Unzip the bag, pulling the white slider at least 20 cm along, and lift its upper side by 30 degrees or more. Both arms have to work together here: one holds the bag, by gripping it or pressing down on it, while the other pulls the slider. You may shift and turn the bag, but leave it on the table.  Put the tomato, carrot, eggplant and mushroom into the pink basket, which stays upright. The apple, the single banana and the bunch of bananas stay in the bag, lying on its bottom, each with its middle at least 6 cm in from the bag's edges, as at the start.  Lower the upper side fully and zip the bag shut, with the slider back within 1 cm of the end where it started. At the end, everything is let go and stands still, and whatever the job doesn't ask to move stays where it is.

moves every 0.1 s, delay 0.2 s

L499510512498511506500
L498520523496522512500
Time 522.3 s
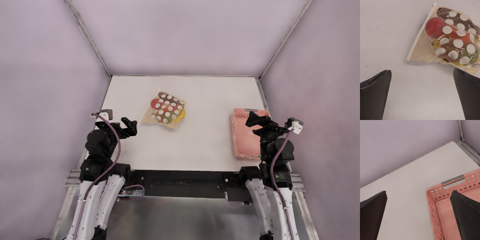C560 R588640337523494597589542481086 L436653337507520598597476498087

L497528534495532518500
L506528537496543520500
L517520537501552521500
L516513536505554522500
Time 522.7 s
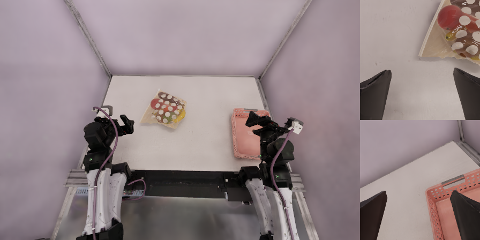C560 R588640337523494597589542481086 L430662344513533594598482493087

L509505538509551522500
L504499541512550523500
L501503539511548522500
L500509535508547522500
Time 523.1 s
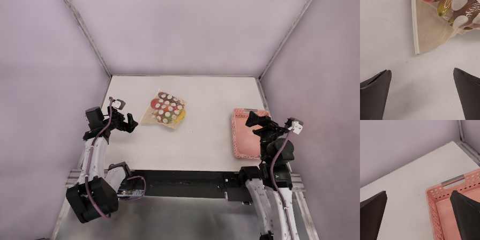C560 R588640337523494597589542481086 L433676354547548574587491451087

L501516531505546520500
L504520528502547520500
L505523525499546519500
L502524524498545519500
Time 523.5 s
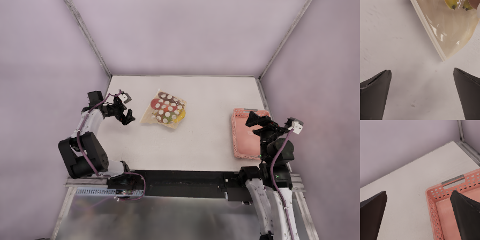C560 R588640337523494597589542481086 L429682368562559552560508420087

L499526521496543520500
L497527518494543520500
L501526513494539517500
L505526509493536514500
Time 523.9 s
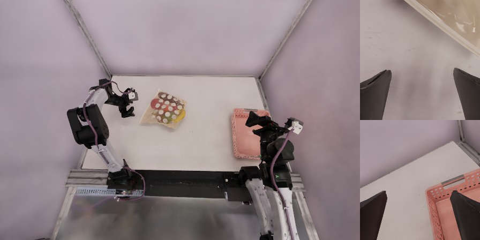C560 R588640337523494597589542481086 L429691381565572524520515403087

L514526501494530508500
L520524500495526504500
L516514494496517501500
L509503493497510499500
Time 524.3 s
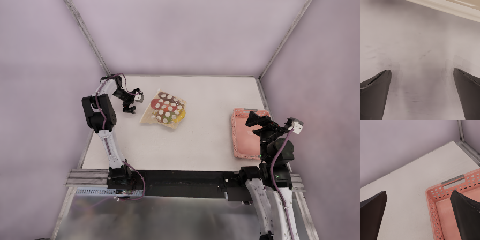C560 R588640337523494597589542481086 L430702389558582502485512402087

L503494492497505499500
L499491493498502498500
L499491493497501498500
L499493492497501498500
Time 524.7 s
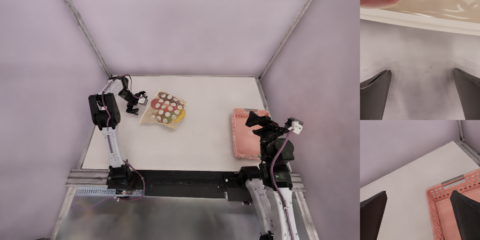C560 R588640337523494597589542481086 L434706390556582494474511404087

L499493493497500498500
L499495495
L499497496
L500498498
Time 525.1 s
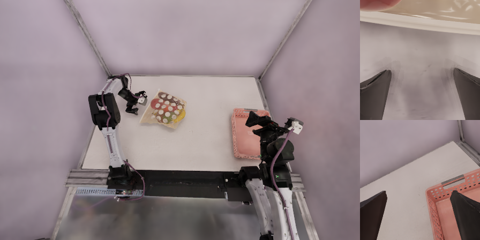C560 R588640337523494597589542481086 L434704388556582492472510405087

hold
L502499501
L502499502
L502499502
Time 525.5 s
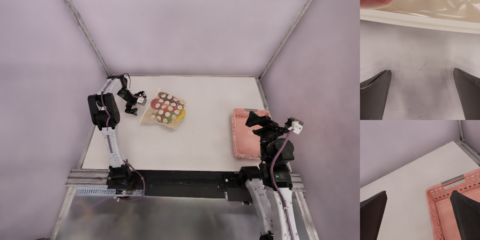C560 R588640337523494597589542481086 L434704387557582491473508404087

L502499502
L501499501
hold
hold
hold
